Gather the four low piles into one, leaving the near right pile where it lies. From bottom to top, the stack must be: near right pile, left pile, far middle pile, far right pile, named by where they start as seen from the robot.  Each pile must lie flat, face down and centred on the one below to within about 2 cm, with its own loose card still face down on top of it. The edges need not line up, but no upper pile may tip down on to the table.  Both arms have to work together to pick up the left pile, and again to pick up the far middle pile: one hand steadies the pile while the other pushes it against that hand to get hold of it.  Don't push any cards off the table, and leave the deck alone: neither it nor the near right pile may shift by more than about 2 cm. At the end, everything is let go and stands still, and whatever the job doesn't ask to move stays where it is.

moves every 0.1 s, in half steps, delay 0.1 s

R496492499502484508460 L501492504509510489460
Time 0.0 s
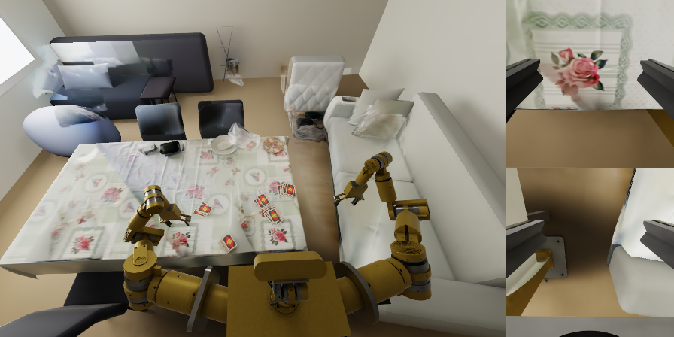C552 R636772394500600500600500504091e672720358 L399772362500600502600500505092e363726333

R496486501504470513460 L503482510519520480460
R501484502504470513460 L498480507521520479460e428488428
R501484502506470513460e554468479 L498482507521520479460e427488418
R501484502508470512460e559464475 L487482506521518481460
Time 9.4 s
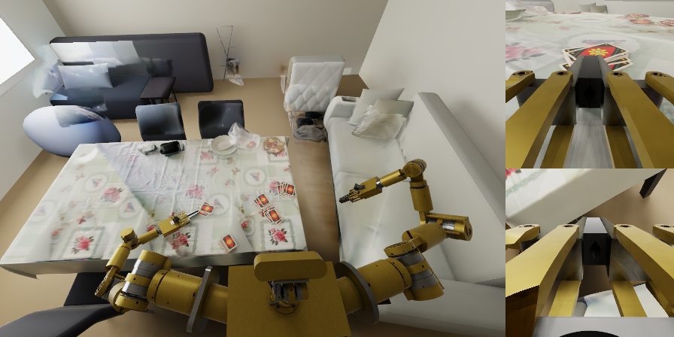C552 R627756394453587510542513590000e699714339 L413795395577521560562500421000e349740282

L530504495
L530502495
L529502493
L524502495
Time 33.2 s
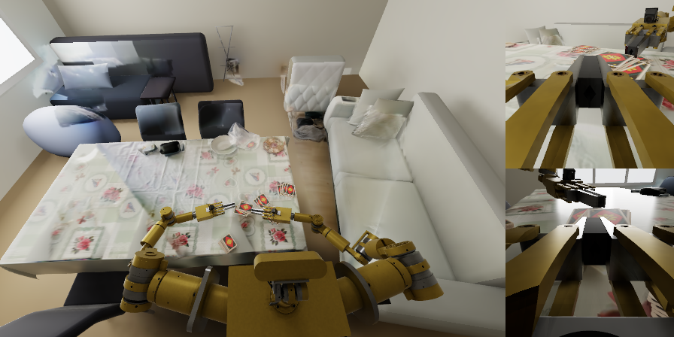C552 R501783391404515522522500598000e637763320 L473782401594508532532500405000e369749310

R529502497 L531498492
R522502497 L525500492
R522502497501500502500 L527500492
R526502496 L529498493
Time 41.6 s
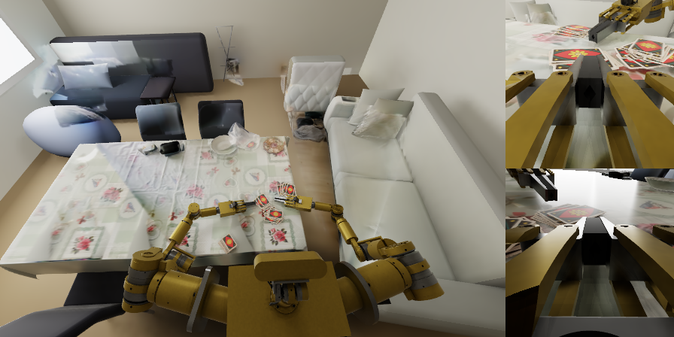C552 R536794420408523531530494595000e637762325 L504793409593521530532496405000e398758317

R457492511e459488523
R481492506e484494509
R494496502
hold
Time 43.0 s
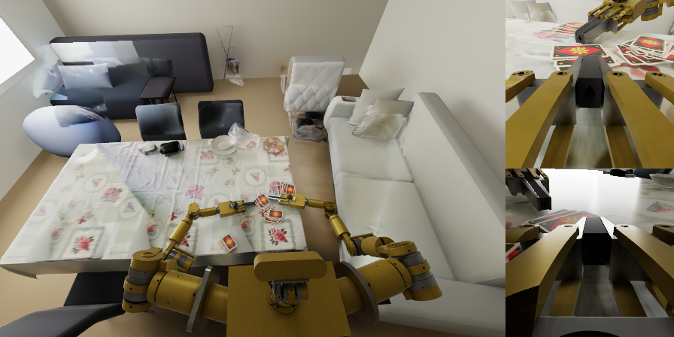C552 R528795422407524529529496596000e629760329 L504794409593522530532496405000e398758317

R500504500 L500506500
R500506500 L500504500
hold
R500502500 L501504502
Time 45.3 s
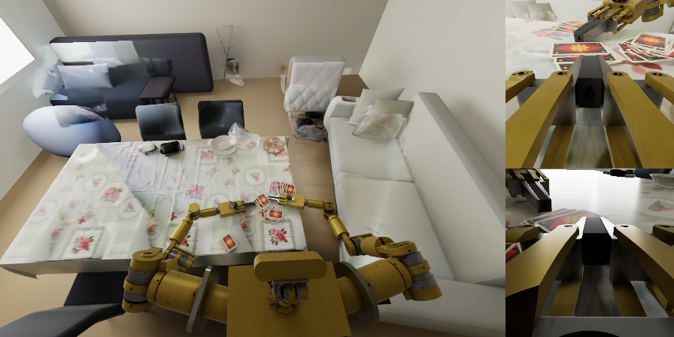C552 R527795422407523529529496596000e627759329 L504796409593521530532496405000e399758318

R495498497
hold
R496500499
R496500499
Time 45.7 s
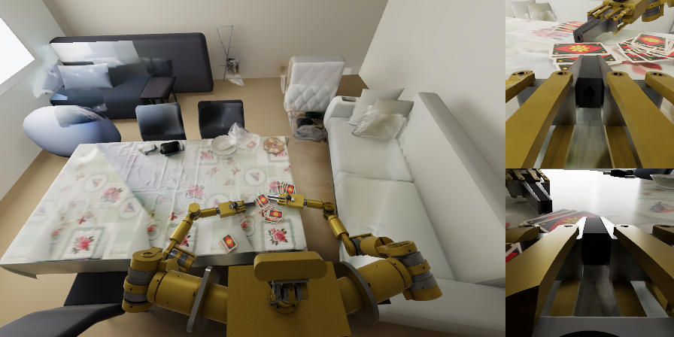C552 R527795422407523529529496596000e627759329 L504796409593521530532496405000e399758318

R495498497
R495500497
R496498499
R496498499
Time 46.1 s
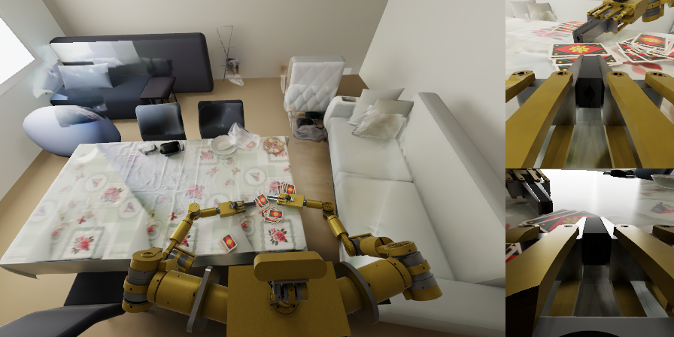C552 R526795422407523530529496596000e627759329 L504796409593521530532496405000e399758318

R496500499
R495500497
R495498497
R495498497
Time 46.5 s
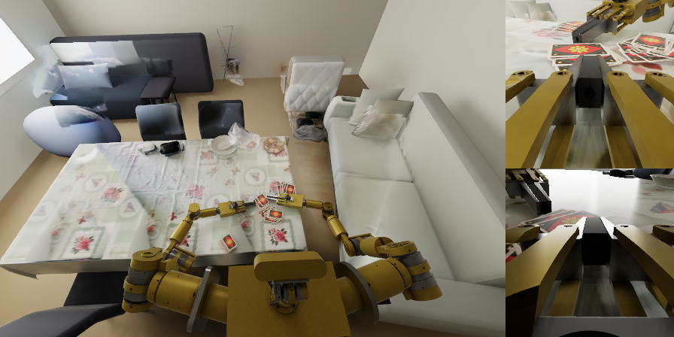C552 R525795422407523530530496595000e626759329 L504796410593521530532496405000e399758318

R495500497
R493500498
R492500496
R500500500
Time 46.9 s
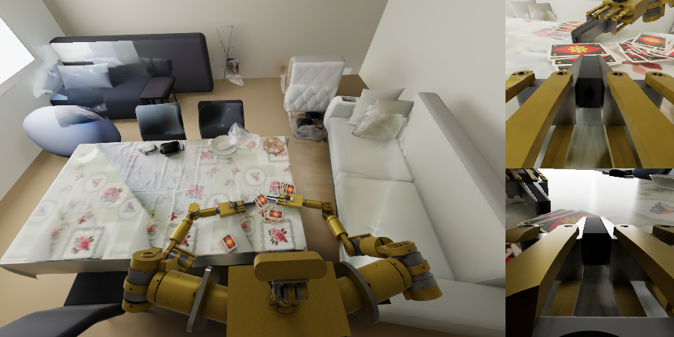C552 R525795423408523531530496595000e626759329 L504796410593521530532496405000e399758318

hold
hold
R500500500
R503498501
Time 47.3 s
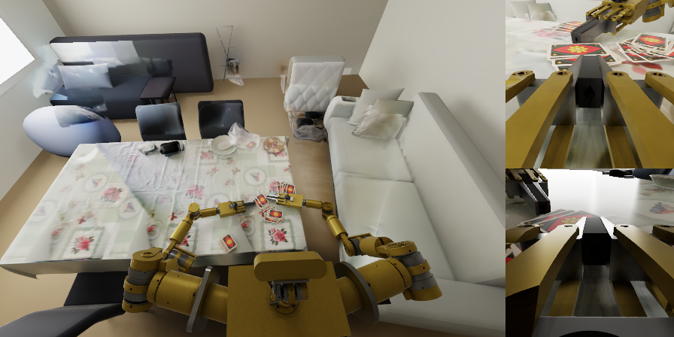C552 R525795423407523530530496595000e626759329 L504796410593521530532496405000e399758318

R503498501
hold
hold
R497500499
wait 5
R497500499 L502500499
R497500497 L503498501
R495498497
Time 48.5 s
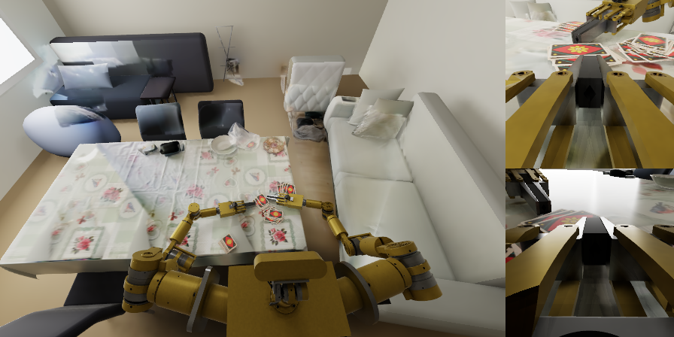C552 R525795423407523530530496595000e626759330 L504796410593521530532496405000e399758318

R496496499 L502496499
R496496499 L504492501501500497500
R497492497499500504500 L504490501
R497488497 L504486499501500496500
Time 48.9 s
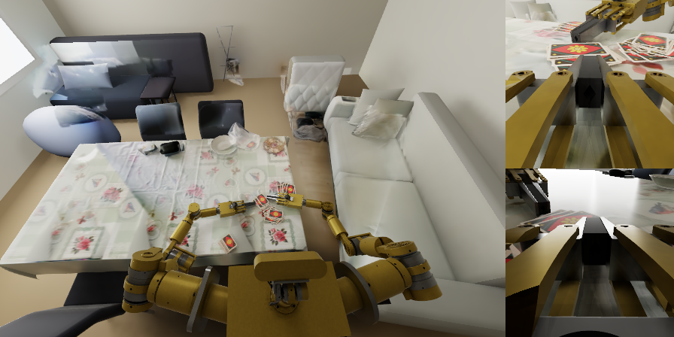C552 R525795423407523530530496595000e626759329 L504795410593521530532496405000e399758318

R497482499498500507500 L502478499505502494500
R497474497501500510500 L503472501504500492500
R499470498502500512500 L503466501506500492500
R499468496500500513500 L501464497506502492500
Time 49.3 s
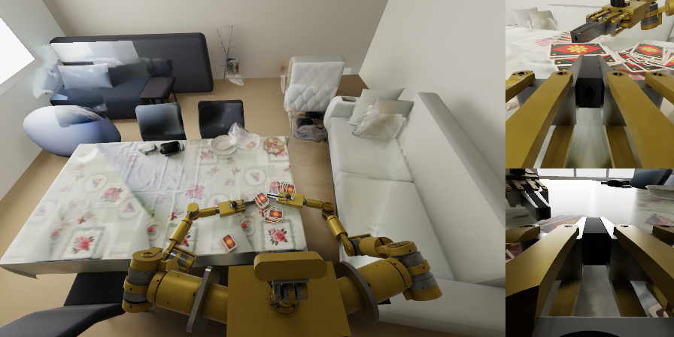C552 R525790423406517531531497595000e625759329 L504791410594516531532497405000e399758317

R499470498500500513500 L500464500505500490500
R499472498502500512500 L500466500505500490500
R497478499500500508500 L502474499502500493500
R497484499500500506500 L502480499503500495500
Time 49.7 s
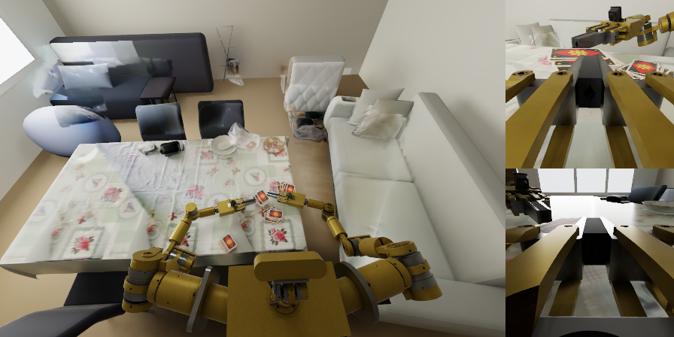C552 R525783423405508531531499595000e624759329 L504784410595509531531499405000e400759317

R497492499 L502488499
R497498497 L502496499
hold
hold
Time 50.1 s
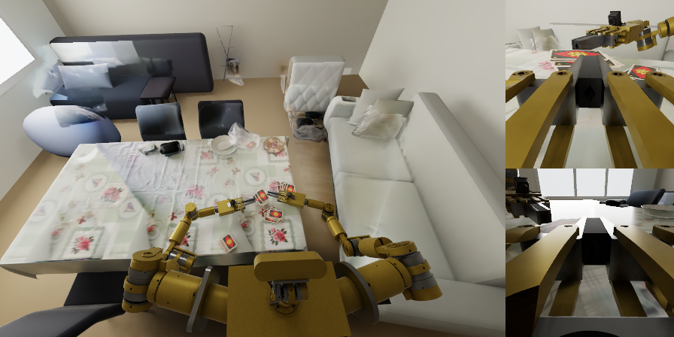C552 R526782423405506531531499595000e624760329 L504783410595507531531499405000e400759316

hold
R501500496 L504498499
R502500493 L506498494
R505500488 L509498489
R507500483 L510498486
R511502480 L516498483
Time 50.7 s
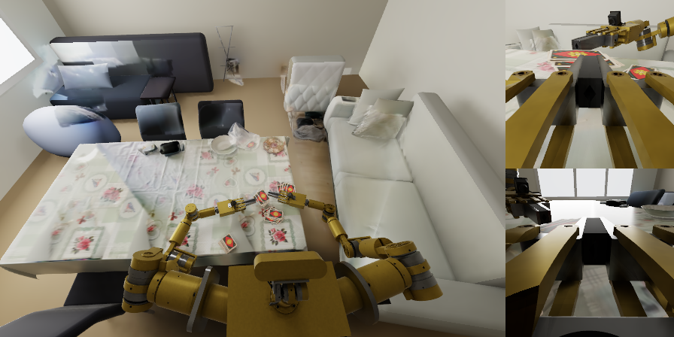C552 R527782422405506531531499595000e625760327 L505782408595507531531499405000e400760315

R512502477 L516498478
R513502475 L518498476
R515502474 L520500475
R515504474 L520500475
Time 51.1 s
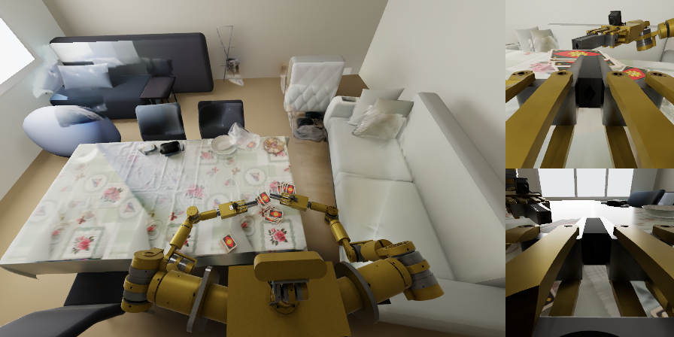C552 R530782417405506531531499595000e628763322 L508782404595507531531499405000e400761311

R515504474 L520500475
R515502474 L520500475
R512502477 L516498478
R512502477 L516498478
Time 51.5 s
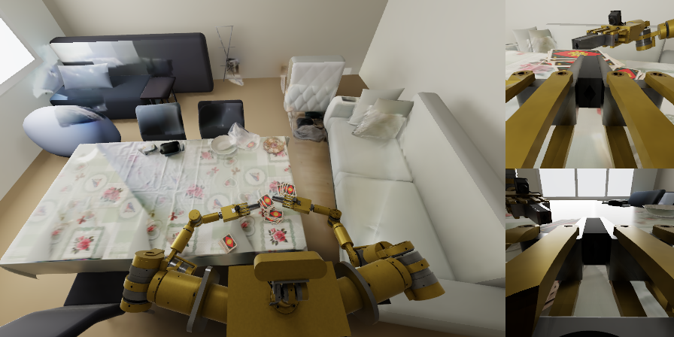C552 R533782413405506531531499595000e631765317 L511782400595507531531499405000e401763307

R515502474 L518498476
R515504472 L519500473
R515504472 L519500473
R515504474 L520500475
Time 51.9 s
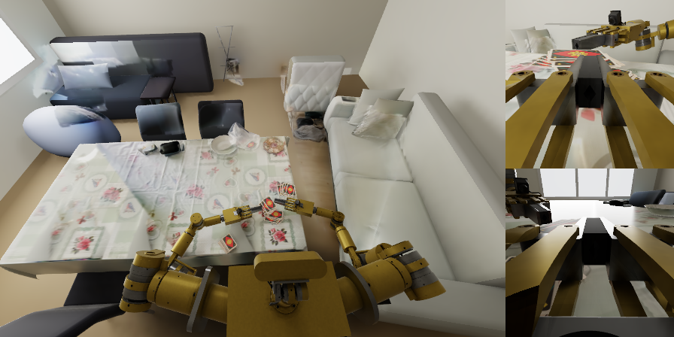C552 R536782408405506531531499595000e633766312 L514783395595507531531499405000e401764303

R512502479 L517498480
R512504477 L515500481
R514506477 L516504478499500503500
R512510477 L516506478
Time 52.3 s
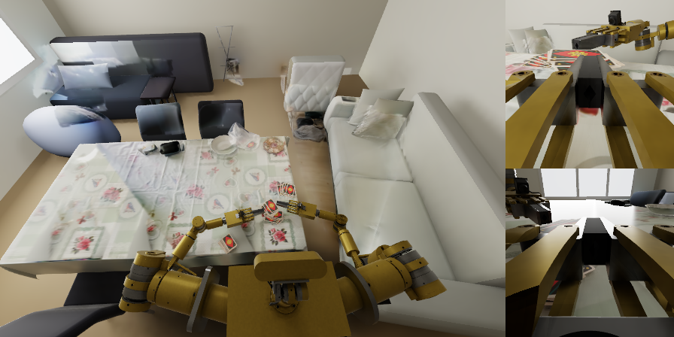C552 R540782404405506531531499595000e636767308 L518783391595508531531499405000e402765300

R512510477 L516506478
R511512480 L515508481
R507512483 L514508483499500503500
R506510486 L510510486
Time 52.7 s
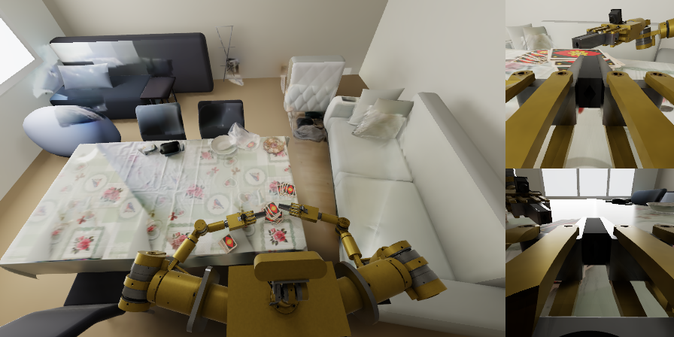C552 R542784400405506531531499595000e638768304 L520785387595509531531499405000e402766297

R507512487497500499500 L510510486
R505512488 L510508491501500502500
R503510491 L508508491
R501510491 L506508492499502503500
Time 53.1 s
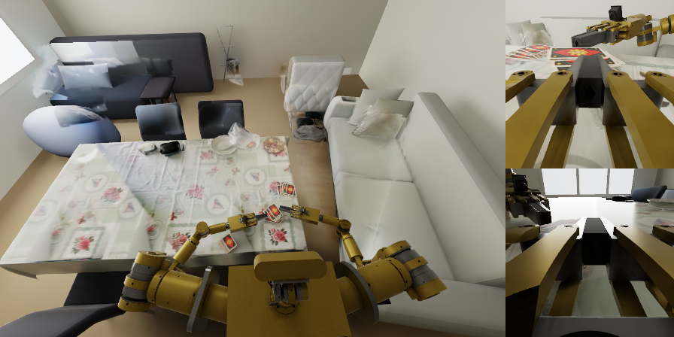C552 R544787398405507531531500595000e639768302 L522787385594511531531499405000e403766296

R502510493 L505508494
R500508494 L505506496
R500508494 L504506499501500502500
R499508496 L504506499
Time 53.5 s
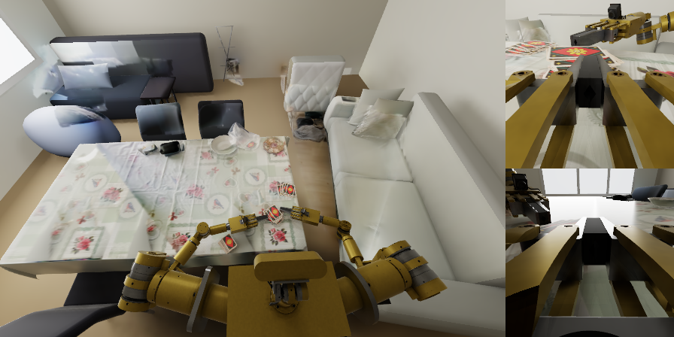C552 R545789397405507531531500595000e639768302 L523790384594513530531499405000e403766295

R499508496499500498500 L503506497499500503500
R499508496 L502506499
R499508496 L501506497
R499504498 L499504498
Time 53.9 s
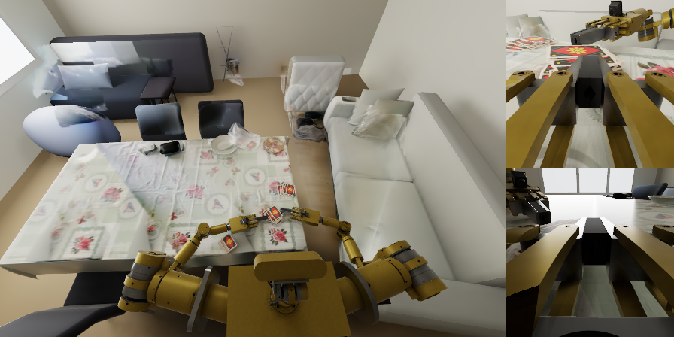C552 R545790397405508532532499595000e639768301 L523791384594515530531499405000e403766295

R500500500 L497502499
R502500499
R504500499 L497502499
R507500502 L495500497
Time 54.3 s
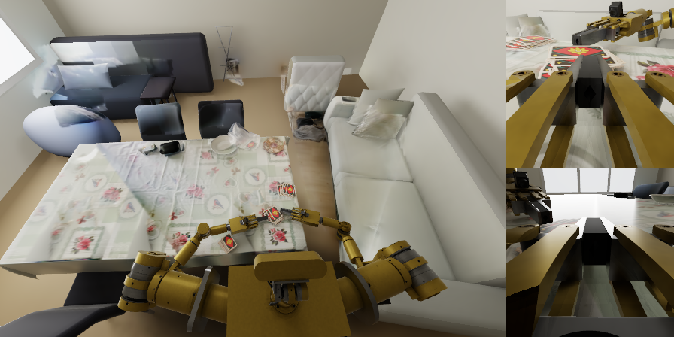C552 R545791396405508531531500595000e639768301 L523792383594514530531499405000e403766295

R508500504 L493500498
R510492505 L489490497
R512482505 L486482496
R516462505 L482464495
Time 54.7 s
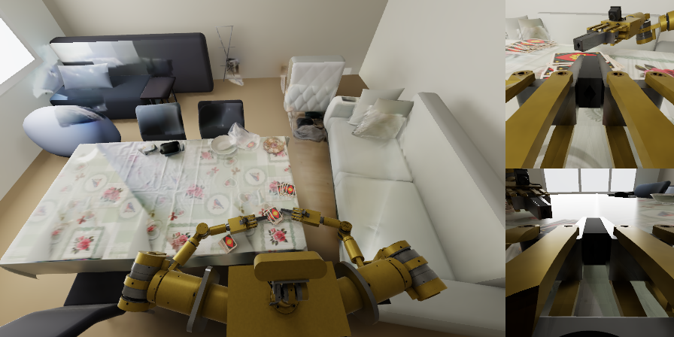C552 R546790396405508530530500595000e640768302 L522789383594513530531499405000e401766295

R521446508 L479448494
R521444506 L481444493
R516448505 L484450495
R509474501 L491472497
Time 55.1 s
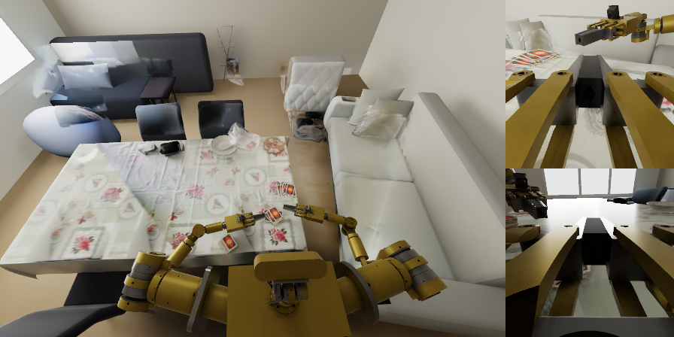C552 R549779397405508530530501595000e644768302 L518779382594513530531498405000e396765294

R504494501 L496494499
hold
hold
hold
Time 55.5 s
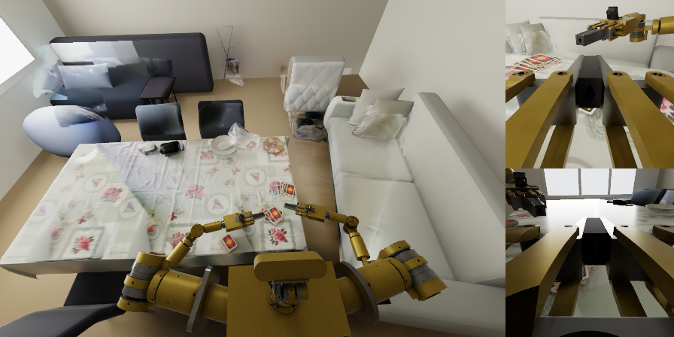C552 R550777397405508530530500595000e646768303 L517776382594513530531499405000e394765294

hold
R504504511e503498510
R514518540499502496500e511494534
R532532576496506493500e518486559
R551542606495508491500e527476580
R569544623496512489500e532466591
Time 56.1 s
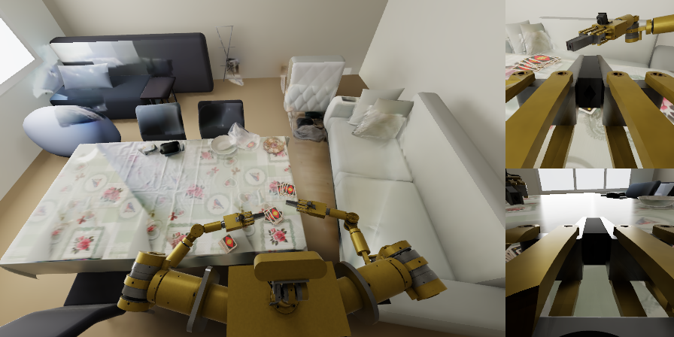C552 R555783408406512533533502594000e649766310 L517776382594513530531499405000e394765294

R584540631496516487500e533460588
R590534621496516487500e531458580
R581522599498514488500e526462563
R555508563500508492500e516474539
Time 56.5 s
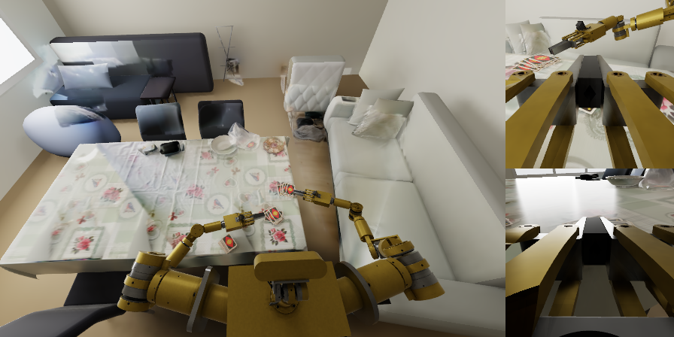C552 R572792433412522542543502590000e655759327 L517776382594513530531499405000e394765294

R522500525e505490517
R504498505
hold
hold
